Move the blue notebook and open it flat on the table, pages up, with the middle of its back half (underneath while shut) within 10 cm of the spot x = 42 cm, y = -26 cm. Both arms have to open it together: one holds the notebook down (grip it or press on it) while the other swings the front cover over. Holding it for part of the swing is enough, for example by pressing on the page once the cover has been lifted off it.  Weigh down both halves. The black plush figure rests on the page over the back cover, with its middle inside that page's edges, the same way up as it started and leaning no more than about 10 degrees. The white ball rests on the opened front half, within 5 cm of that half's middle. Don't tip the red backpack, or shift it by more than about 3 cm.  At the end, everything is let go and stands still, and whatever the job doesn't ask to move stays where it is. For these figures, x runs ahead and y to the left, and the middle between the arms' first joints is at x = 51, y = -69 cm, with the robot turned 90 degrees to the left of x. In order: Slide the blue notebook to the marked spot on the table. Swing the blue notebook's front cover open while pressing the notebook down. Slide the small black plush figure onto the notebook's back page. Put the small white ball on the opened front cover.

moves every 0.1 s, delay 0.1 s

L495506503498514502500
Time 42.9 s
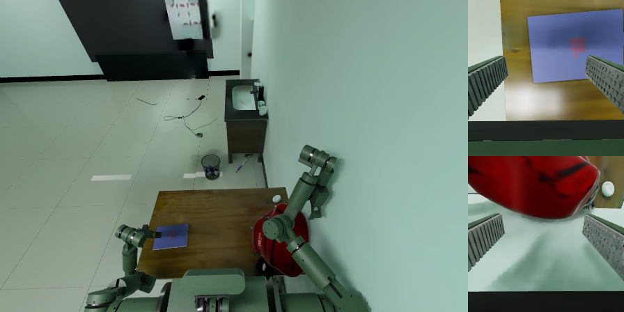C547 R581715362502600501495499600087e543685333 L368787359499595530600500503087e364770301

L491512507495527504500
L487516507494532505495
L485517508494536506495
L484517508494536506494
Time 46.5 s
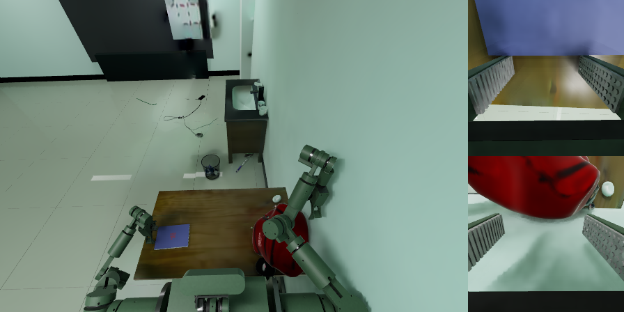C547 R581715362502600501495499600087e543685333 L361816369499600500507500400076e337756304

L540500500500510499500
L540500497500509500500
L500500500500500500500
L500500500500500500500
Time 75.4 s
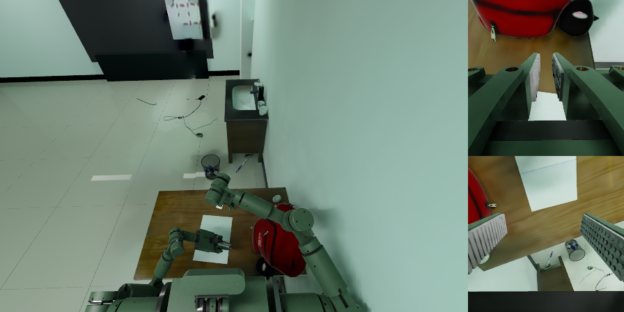C547 R475735379492598519406486531083e545665325 L486784340572569506506502400011e395776290

L530505460498498491493
L530514470499499496500
L530522478
L526521484e516500473
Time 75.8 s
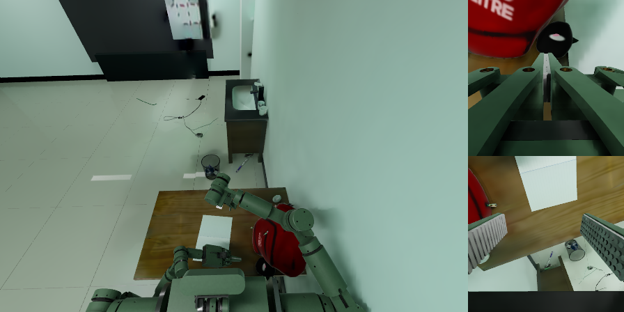C547 R475735379492598519406486531083e545665325 L500788325579562507508501400000e397781272

L522519488e518498474
L512510493
L502502498
hold
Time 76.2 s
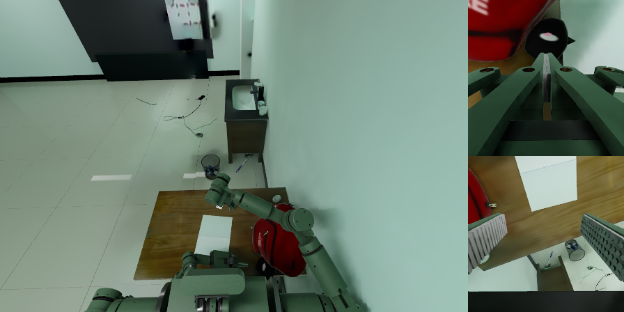C547 R475735379492598519406486531083e545665325 L507794321578562506508500400000e402781265

hold
R500499504501502501500e501500501
R499494515501508504500e501501501
R500489529501516509500e500502501
R503485541502523513500e503501503
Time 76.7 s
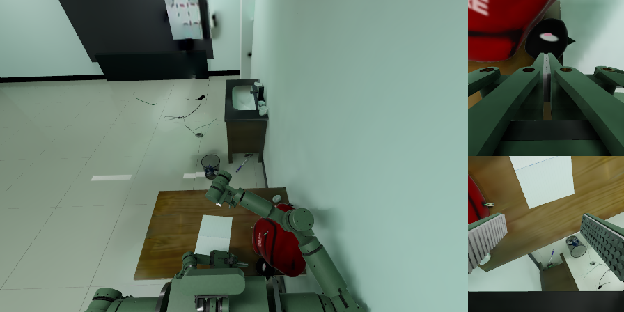C547 R475733384489597521410481540083e545666326 L507794322578562506508500400000e402781265

R512482553502529514500e502503503
R522482561501535516500e499504502
R533485564500539518500e503503503
R548490565500543519500e507502505
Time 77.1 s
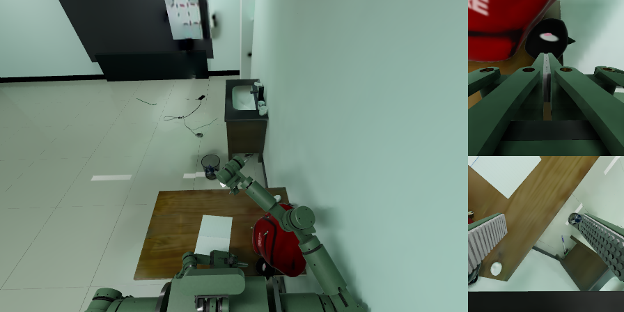C547 R481725409479592532447462575083e545667327 L507794322578562506508500400000e402781265

R563498563498545518500e506503505
R577507556498546517500e503504504
R582519543496545517500e499501500
R588527529495544514500e505505504
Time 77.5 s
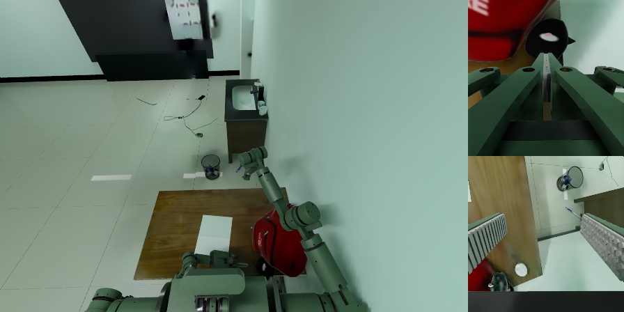C547 R506725434480588544511458590083e546668328 L507794322578562506508500400000e402781265

R593533519495543511500e502505504
R587537505495539509500e502504503
R578539494495534507500e501503502
R567537487495529506500e501503502
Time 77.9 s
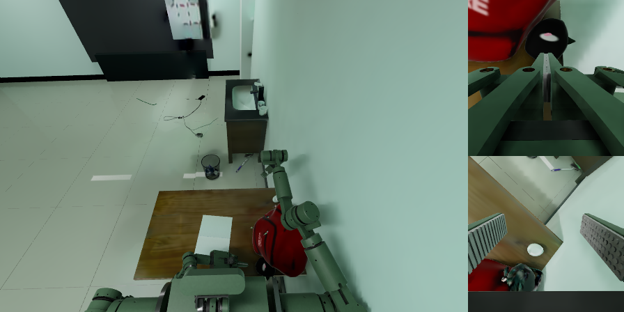C547 R549740444495589546576473560083e548670330 L507794322578562506508500400000e402781265

R554532484496523504500e501502502
R538524485497517502500e500501501
R520514490498510501500e501501501
R507506496499503501500e501501501
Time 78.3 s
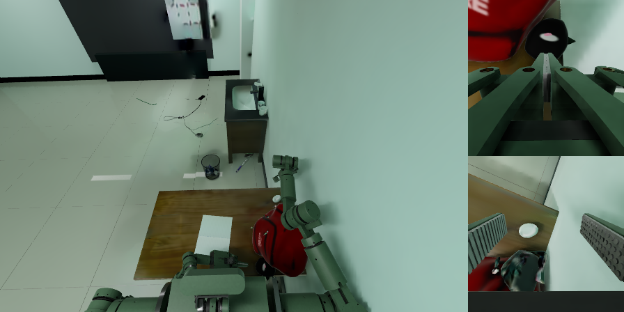C547 R570752438504591541592480534083e548670330 L507794322578562506508500400000e402781265

hold
hold
hold
hold
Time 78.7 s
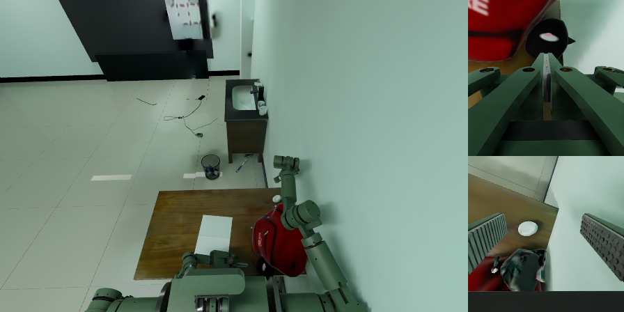C547 R571753438504591540593481532083e548671331 L507794322578562506508500400000e401781266

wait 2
R496512500499500500500 L508501498513510500500
R493523500498500501500 L515502497527520501500
R489538499496499503500 L518503497534525502500
R486551499495499504500 L521503497538529501500e494499518
R491551499496500503500 L521503497539529501500e499498515
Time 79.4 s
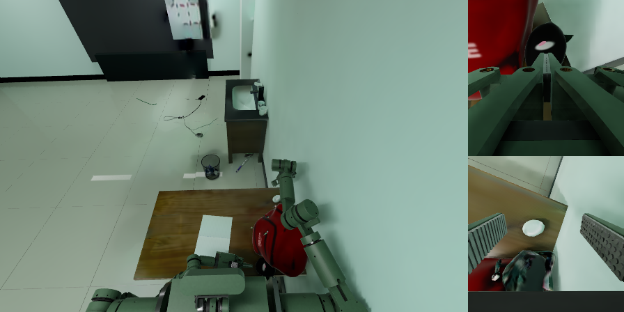C547 R567766438501593536593485534083e549676333 L514794321579560507476542412000e396781273

R496546498 L522502496538528501500
R499537497 L521503496538529502500
R500529497 L521502496538529501500e520497491
R500514498 L522501496538528501500e521497488
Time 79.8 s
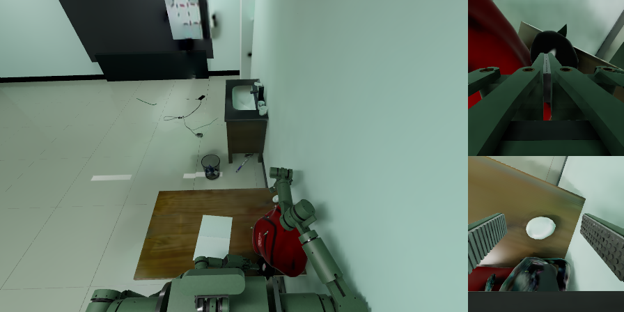C547 R566784437500594534593488534083e550685336 L524796319581559507445579471000e398780278

R500503499 L523502495538528501500
L524502497533525501500
L525502498528521501500e522493497
L530502499515511500500e528491492
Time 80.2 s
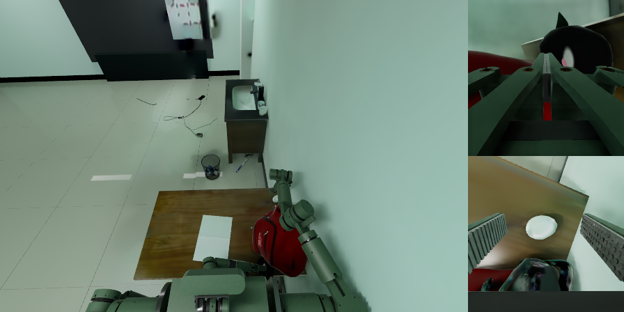C547 R566786437500594534593488535083e550686336 L534797318581558505445574538000e406778277

L534503500
L529504500
L524505501
L514507501e515494490
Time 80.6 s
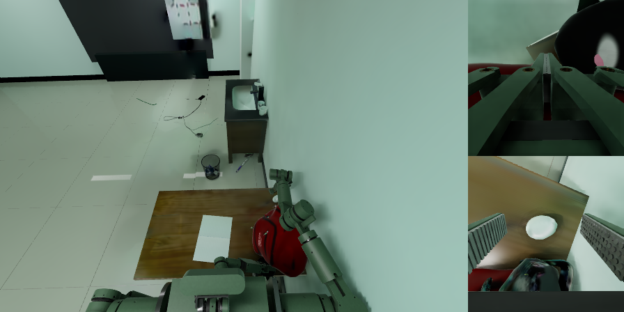C547 R566786437500594534593488535083e550686336 L547799318582557505447571547000e416774275

L504509500e510497486
L502506498
L500501500
hold
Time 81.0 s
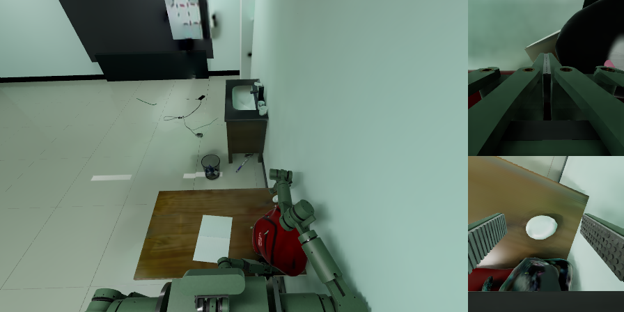C547 R566786437500594534593488535083e550686336 L550801319582557505447571547000e419773272

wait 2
L500501500
L500502500
L500503500
L500503500
Le504499494
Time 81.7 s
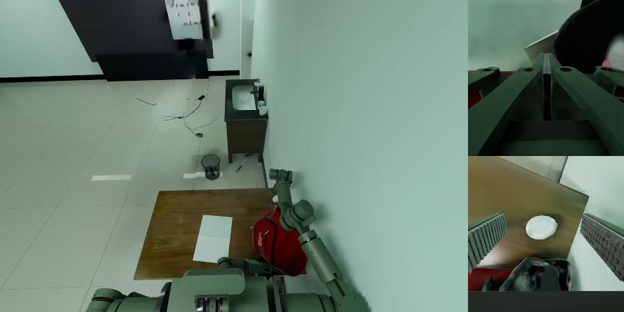C547 R566786437500594534593488535083e550686336 L550802319582557505447571547000e419773272

L500502499e504499494
L501502499
L500502500
L500502500
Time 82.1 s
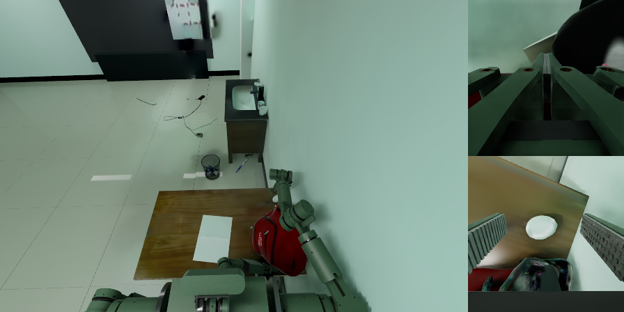C547 R566786437500594534593488535083e550686336 L550803319582557505447571547000e420773271

L500502500
L500502500
L500503500
L500503500
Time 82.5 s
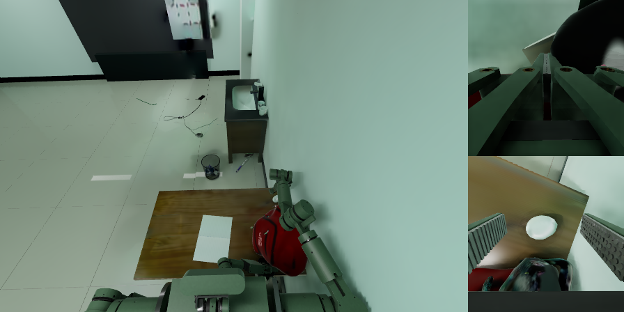C547 R566786437500594534593488535083e550686336 L550804319582557505447571547000e420773271

L500503500
L500502500
L500500500
hold
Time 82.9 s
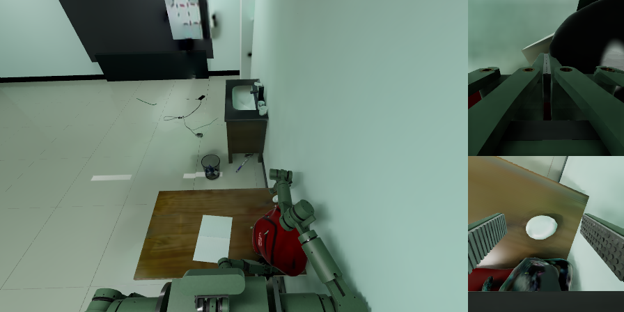C547 R566786437500594534593488535083e550686336 L550804319582557505447571547000e419773271

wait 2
L492501500
L484502500
L476502501
L471502501
L470502504
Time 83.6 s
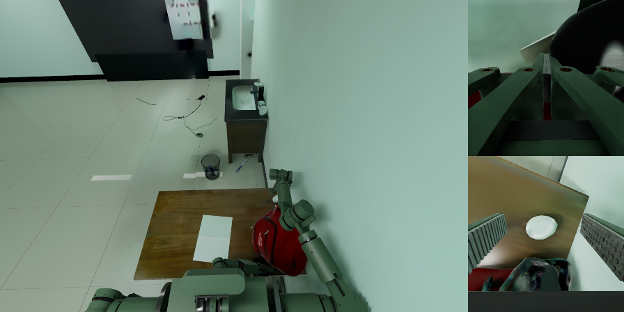C547 R566786437500594534593488535083e550686336 L542804319582557505448571547000e414776270

L470502507
L470501509
L470501509
L470502510
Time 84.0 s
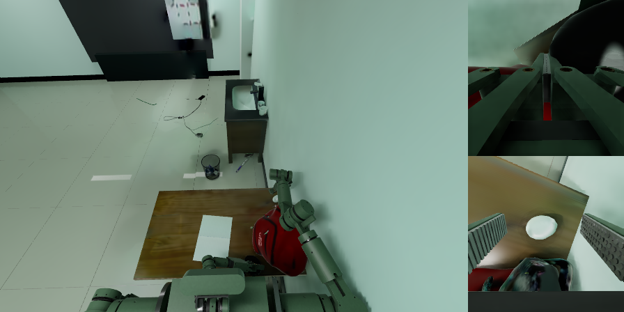C547 R566786437500594534593488535083e550686336 L529804322582557505448571547000e405779269

L470502511
L471502511
L471502511
L470502511
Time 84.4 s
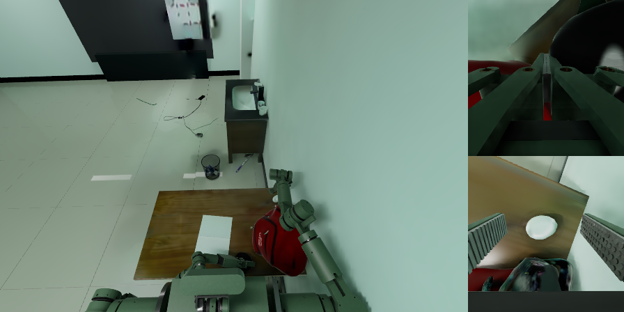C547 R566786437500594534593488535083e550686336 L516804326582557505448571547000e396781271

L470502511e470502512
L471502511e467501515
L470502512
L471501512
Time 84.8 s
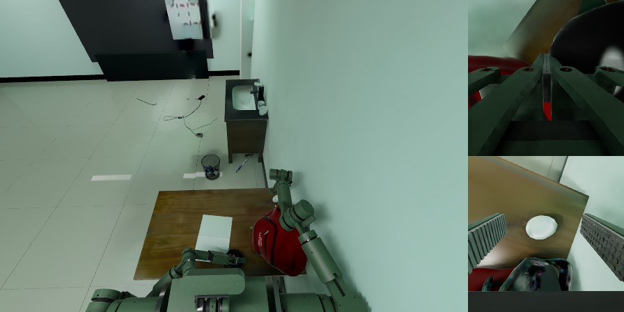C547 R566786437500594534593488535083e550686336 L503804330582557505448571547000e384782275

L473501511
L474501510e468496515
L475501510e464494517
L475501510
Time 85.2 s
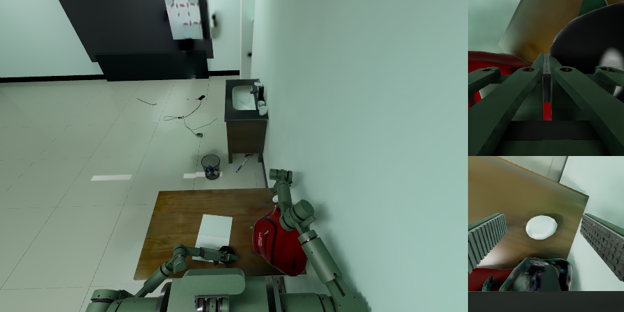C547 R566786437500594534593488535083e550686336 L492804334582557505448571547000e372781278

L476500510
L478500510e471491512
L479500509e468489515
L487501505
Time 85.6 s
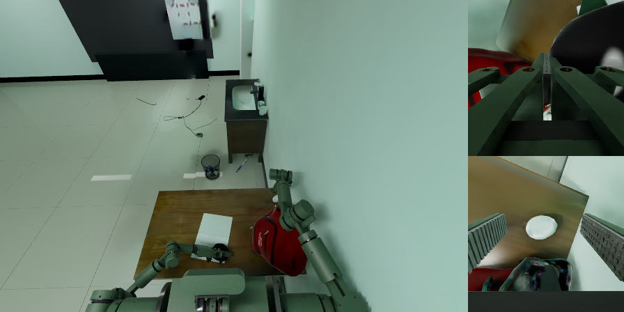C547 R566786437500594534593488535083e550686336 L482804338582557505448571547000e361778282

L497501501
hold
hold
L502494500
L504488500
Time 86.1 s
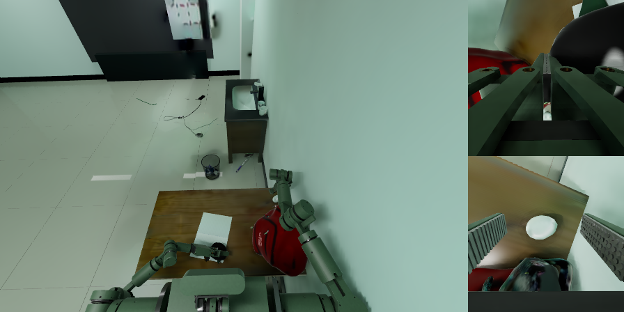C547 R566786437500594534593488535083e550686336 L480803339582557505447571547000e358777284

L501476501
L498468501e496492518
L485469503495495501514e491491516
L472473505489490503507
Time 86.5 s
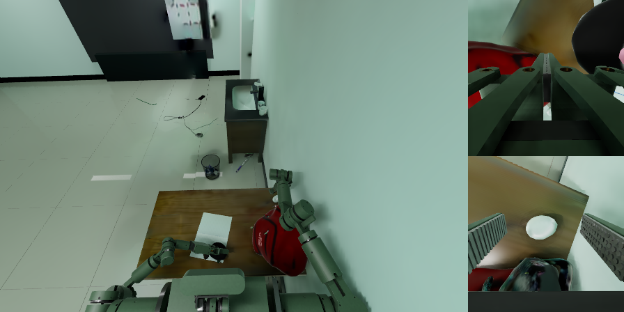C547 R566786437500594534593488535083e550686336 L479793339581558505446572544000e357775289

L458480508482484505509
L446485511477480506500
L442486512476479507509
L442487512476479507509
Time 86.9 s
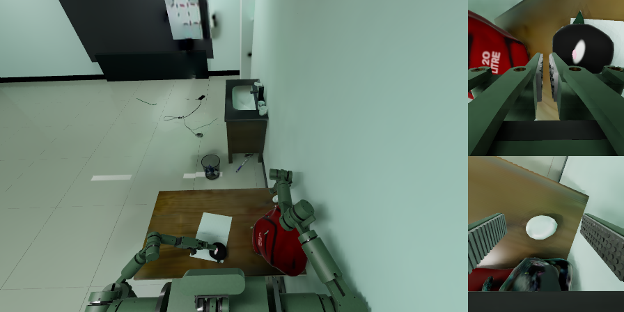C547 R566786437500594534593488535083e550686336 L458785342575566507434575505009e350770293

L443486512477479507513
L443486512477478507508
L456489510482483505509
L469492507487489504505
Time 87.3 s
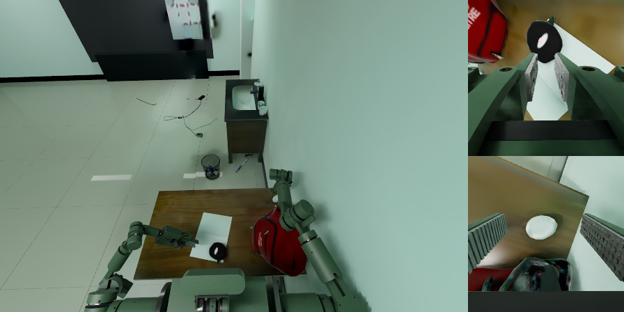C547 R566786437500594534593488535083e550686336 L433780346566575503433561458022e340762298

L485496504494494502500
L497499502
hold
hold
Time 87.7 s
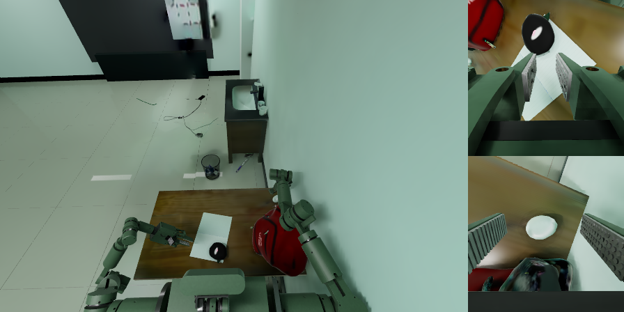C547 R566786437500594534593488535083e550687337 L427778347564577502435556448024e337759300

hold
R500512499
R501524499
R502532497
R502535497
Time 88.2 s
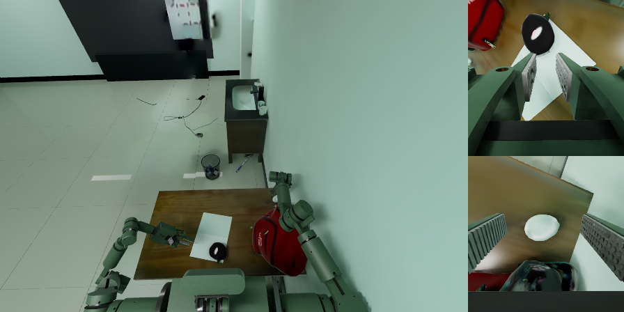C547 R566793437500594534593488534083e550690337 L427778347564577502435556448024e337759300

R501527497
R501519498
R501516499
R500516499
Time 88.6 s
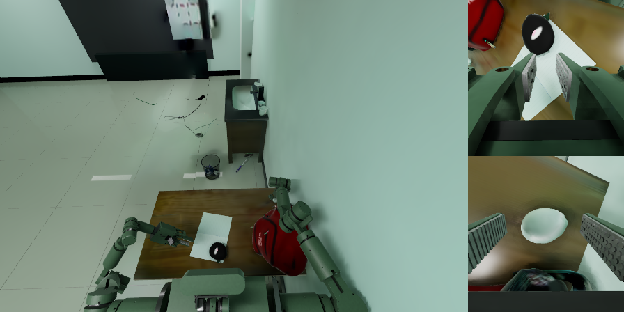C547 R567803436500594534593488534083e551695338 L427778347564577502435556448024e337759300

R500515499
R500514498
R500508499
R500502500
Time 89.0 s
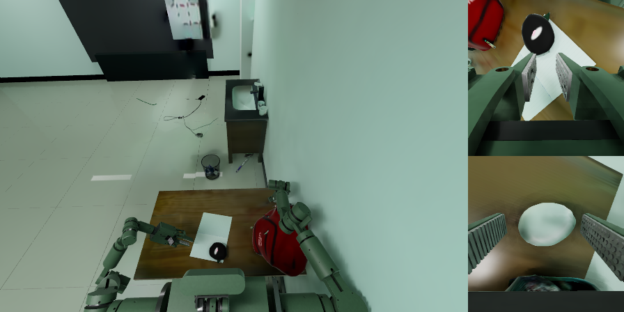C547 R567810436500594534593488535083e551699339 L427778347564577502435556448024e337759300

hold
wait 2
R500500500500500500495
R500500500500500500495
R500500500500500500495
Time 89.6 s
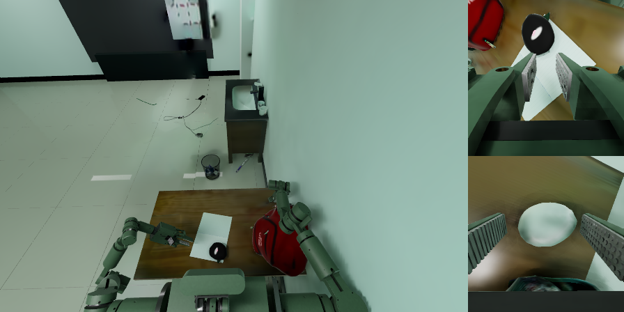C547 R567810436500594534593488535081e551699339 L427778347564577502435556448024e337759300

R500500500500500500493
R500500500500500500493
R500500500500500500493
R500500500500500500493
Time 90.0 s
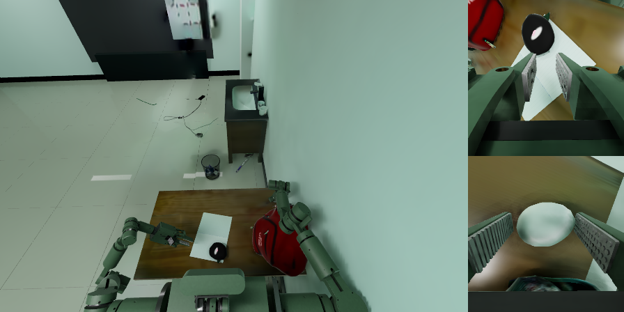C547 R567810436500594534593488535072e551699339 L427778347564577502435556448024e337759300

R500500500500500500493
R500500500500500500493
R500500500500500500493
R500500500500500500495
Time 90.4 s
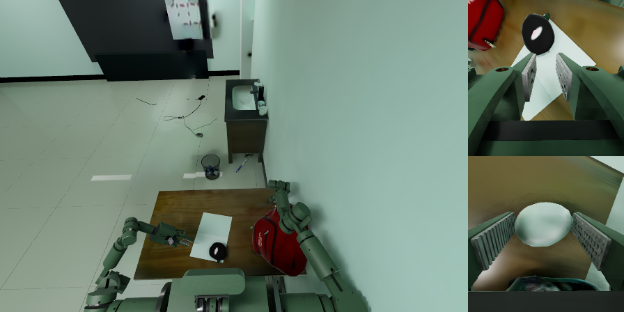C547 R567810436500594534593488535066e551699339 L427778347564577502435556448024e337759300

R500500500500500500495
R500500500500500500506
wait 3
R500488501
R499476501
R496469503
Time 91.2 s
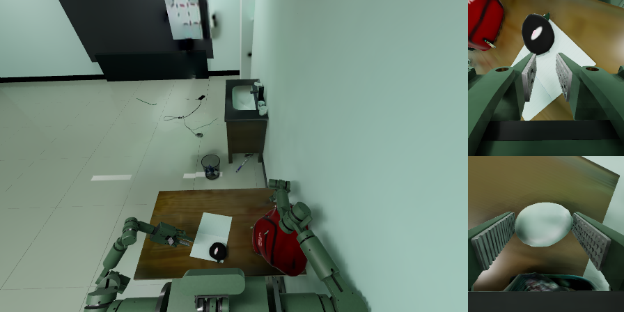C547 R567808436500594534593488534066e551698339 L427778347564577502435556448024e337759300

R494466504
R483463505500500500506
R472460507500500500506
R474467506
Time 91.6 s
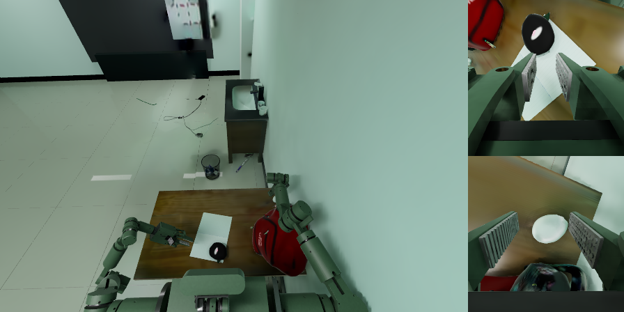C547 R561792437500594533593488534060e549691337 L427778347564577502435556448024e337759300

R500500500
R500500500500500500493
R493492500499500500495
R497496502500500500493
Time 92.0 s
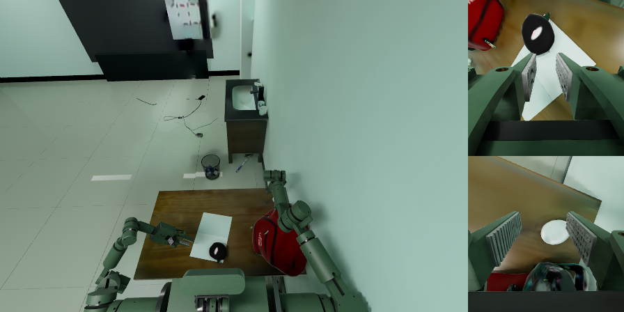C547 R558787437500594533593488534055e548689336 L427778347564577502435556448024e337759300

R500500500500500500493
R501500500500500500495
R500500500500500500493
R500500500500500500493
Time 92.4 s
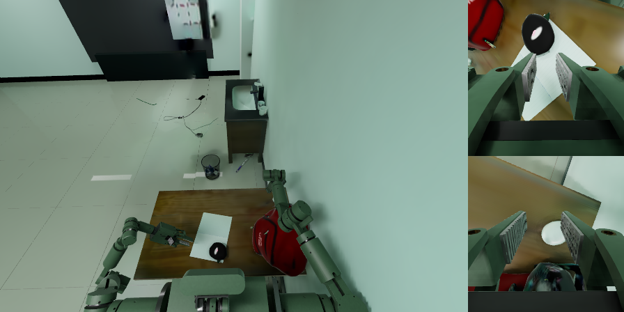C547 R557786438500594533593488534042e548689336 L427778347564577502435556448024e337759300

R500500500500500500495
R500500500500500500493
R500500500500500500493
R500500500500500500495
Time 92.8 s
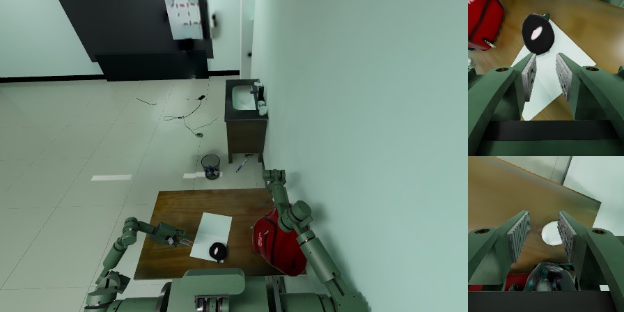C547 R557786438500594533593488534032e548689336 L427778347564577502435556448024e337759300

R500500500500500500493
R500500500500500500493
R500500500500500500493
R500500500500500500493
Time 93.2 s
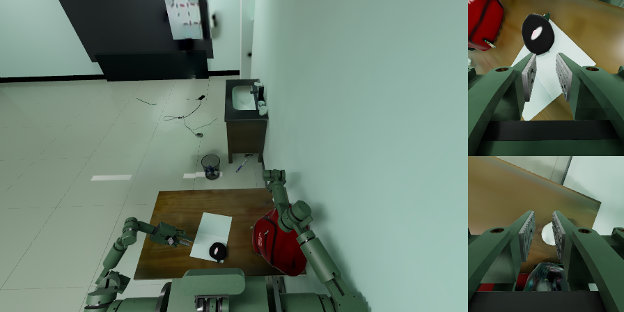C547 R557786438500594533593488534021e548689336 L427778347564577502435556448024e337759300

R500500500500500500493
R500500500500500500493
R500500500500500500495
R500500500500500500495
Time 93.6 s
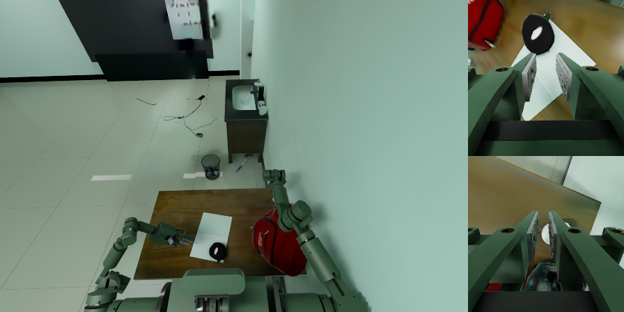C547 R557786438500594533593488534011e548689336 L427778347564577502435556448024e337759300

R500500500500500500495
hold
hold
hold
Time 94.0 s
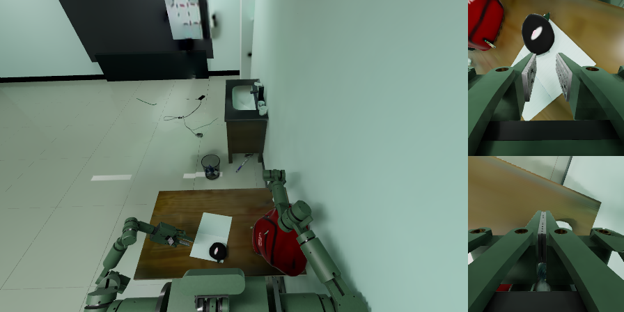C547 R557786438500594533593488534000e549689336 L427778347564577502435556448024e337759300

hold
R502500500499484494510
R505500499497469488510
R507500499496463486520
R507500499496459485514
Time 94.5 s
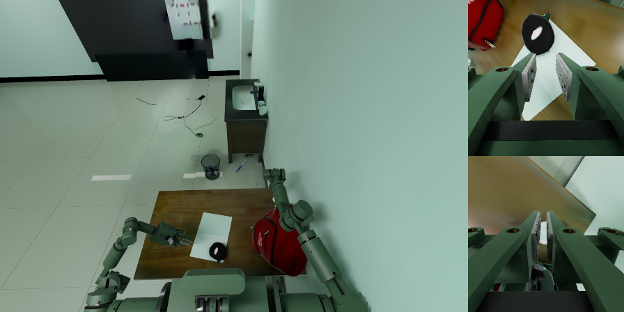C547 R558786437501595530575479563009e551690337 L427778347564577502435556448024e337759300

R507501499496458484520
R507501499495458484514
R507501499495458484521
R507501500496458484515
